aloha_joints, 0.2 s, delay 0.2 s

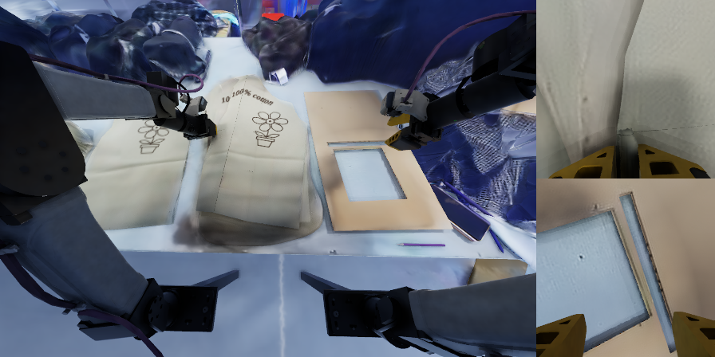R joints -20 107 92 -60 -22 -94, 404 -311 146, 34 27 -90, 93 -26 27, 49. L joints 6 126 86 -22 25 -1, 509 218 29, 47 -37 -80, -8 -92 37, 9. Camera 105 3 452, 46 2 -89, 2 -100 -1
[0.108, 2.195, 1.499, -0.388, 0.431, -0.012, 0.09, -0.349, 1.876, 1.600, -1.047, -0.378, -1.643, 0.52]

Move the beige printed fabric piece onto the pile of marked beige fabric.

[0.152, 2.124, 1.587, -0.604, 0.410, 0.034, 0.00, -0.349, 1.876, 1.600, -1.047, -0.378, -1.643, 0.54]
